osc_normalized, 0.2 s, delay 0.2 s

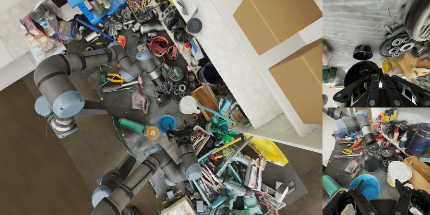R 571 -174 185, 21 72 -66, 94 -33 -6, 87. L 621 -12 81, 5 -79 -61, 99 -5 15, 6. Camera 537 -90 1261, 0 3 -100, 85 -53 -1

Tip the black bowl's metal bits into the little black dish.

[0.000, 0.000, 0.000, 0.000, 0.000, 0.000, -1.00, 0.001, 0.012, -0.004, -0.064, 0.006, -0.005, 1.00]
